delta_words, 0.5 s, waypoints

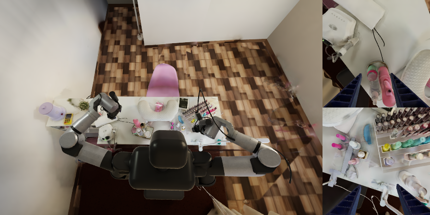R 273 994 240, -10 95 29, 94 0 33, 65. L -357 957 334, -14 98 10, 51 -1 86, 55. Camera 1234, -1 92 38, 100 1 0

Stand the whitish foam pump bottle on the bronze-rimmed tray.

R right 112 down 14 near 6 tipnear 1 cw 8 open 4 L right 0 tipaway 0 open 1
